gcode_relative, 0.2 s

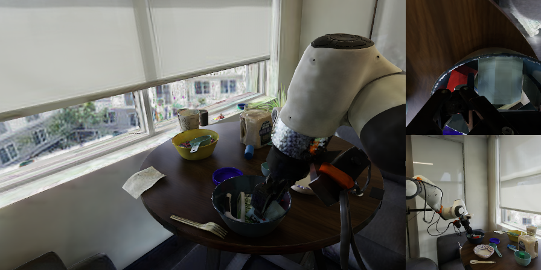R 521 251 64, 31 -2 -95, 2 100 -1, 62. Camera 298 622 412, 69 -62 -38, -69 -72 -8

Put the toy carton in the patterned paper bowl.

G91 G1 X0.0 Y0.0 Z0.0 A0.0 B0.0 C0.0 S62.2
